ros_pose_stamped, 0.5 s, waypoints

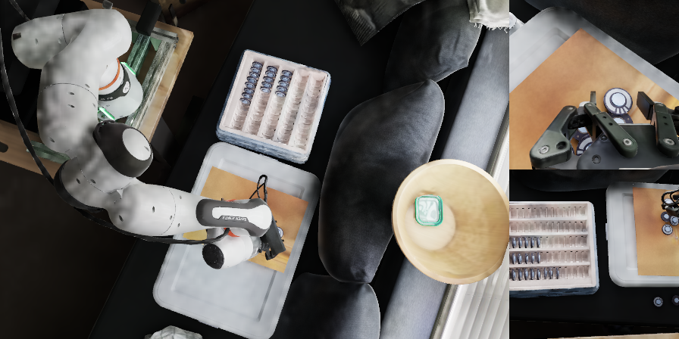R 588 -205 -163, 41 39 -82, 64 -76 -4, 60. Camera 553 -318 1200, -7 20 -98, 94 34 0
pose: {position: {x: 0.5876, y: -0.2055, z: -0.1634}, orientation: {x: -0.899, y: -0.322, z: -0.272, w: 0.122}}
gripper: {position: 0.0601}

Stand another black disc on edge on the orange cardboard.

pose: {position: {x: 0.5952, y: -0.2067, z: -0.1716}, orientation: {x: -0.895, y: -0.326, z: -0.280, w: 0.120}}
gripper: {position: 0.0170}
